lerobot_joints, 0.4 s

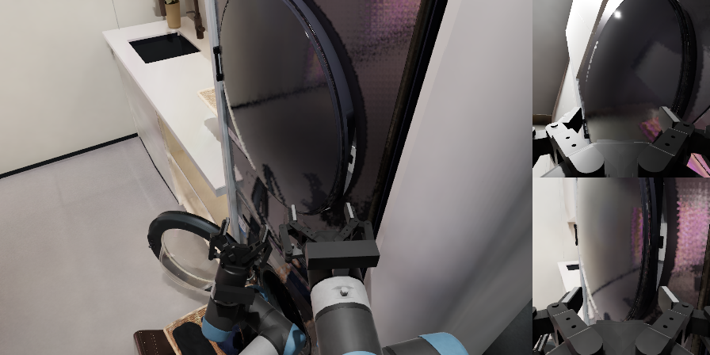R joints -137 -93 45 -132 -101 0, 292 147 1278, 85 53 -1, 53 -85 0, 85. L joints -193 -107 113 -244 -85 49, 337 331 1092, 53 -3 85, 50 -79 -34, 85. Camera -127 11 1735, 65 37 -66, 49 -87 -1
{"right_j1.pos": -136.6, "right_j2.pos": -92.8, "right_j3.pos": 44.6, "right_j4.pos": -131.5, "right_j5.pos": -101.5, "right_j6.pos": 0.0, "right_grip.pos": 100, "left_j1.pos": -193.1, "left_j2.pos": -107.0, "left_j3.pos": 112.8, "left_j4.pos": -244.2, "left_j5.pos": -84.6, "left_j6.pos": 48.6, "left_grip.pos": 100}

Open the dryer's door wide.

{"right_j1.pos": -140.3, "right_j2.pos": -90.4, "right_j3.pos": 40.3, "right_j4.pos": -128.4, "right_j5.pos": -97.6, "right_j6.pos": -0.7, "right_grip.pos": 100, "left_j1.pos": -193.1, "left_j2.pos": -107.0, "left_j3.pos": 112.8, "left_j4.pos": -244.2, "left_j5.pos": -84.6, "left_j6.pos": 48.6, "left_grip.pos": 100}
